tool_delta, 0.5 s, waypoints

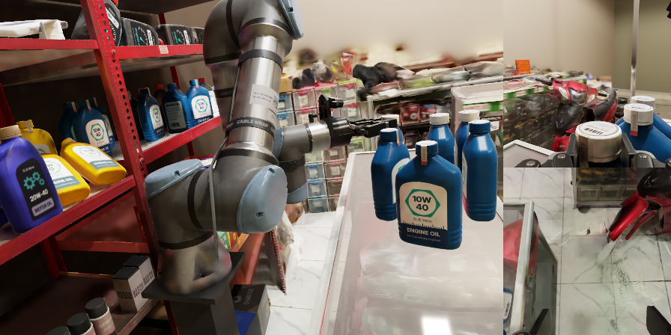R 741 -16 724, 17 89 43, 94 -2 -34, 87. L 322 198 904, 99 0 15, 15 0 -99, 41. Camera 391, -5 28 96, 99 16 0

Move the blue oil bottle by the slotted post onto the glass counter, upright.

R500500500500500500501 L496500500500500500460
